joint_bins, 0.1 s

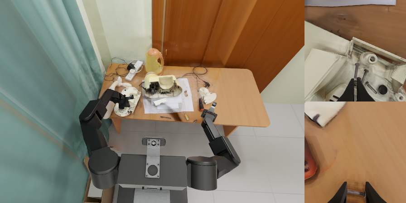R joints -25 38 32 -80 -47 -45 48, 513 -415 26, 54 -28 -79, -45 -89 1, 22. L joints 63 -29 -72 39 34 -65 -22, 554 216 42, 9 -46 -88, -98 -18 -1, 3. Camera -139 -5 1194, 54 3 -84, 4 -100 0

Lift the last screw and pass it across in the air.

129 127 128 129 128 128 126 47 128 128 128 128 128 128 128 0
